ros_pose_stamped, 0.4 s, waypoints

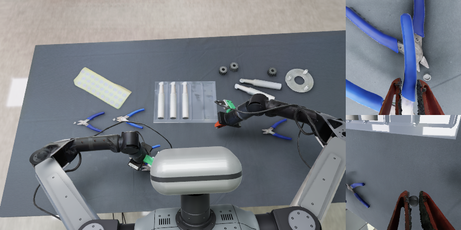R 415 -161 99, 0 51 -86, -3 -86 -51, 9. L 297 169 62, -5 -10 -99, -83 56 -1, 14. Camera 28 43 1165, 39 -1 -92, -7 -100 -2
right_pose: {position: {x: 0.4148, y: -0.1608, z: 0.0987}, orientation: {x: -0.964, y: 0.015, z: 0.004, w: 0.265}}
right_gripper: {position: 0.0091}
left_pose: {position: {x: 0.2965, y: 0.1692, z: 0.0623}, orientation: {x: 0.469, y: -0.881, z: 0.032, w: 0.046}}
left_gripper: {position: 0.0142}

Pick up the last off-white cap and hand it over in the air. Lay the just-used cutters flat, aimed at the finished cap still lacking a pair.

right_pose: {position: {x: 0.4099, y: -0.0884, z: 0.1468}, orientation: {x: -0.883, y: 0.016, z: -0.010, w: 0.469}}
right_gripper: {position: 0.0000}
left_pose: {position: {x: 0.2455, y: 0.2910, z: 0.0610}, orientation: {x: 0.485, y: -0.873, z: 0.028, w: 0.046}}
left_gripper: {position: 0.0000}
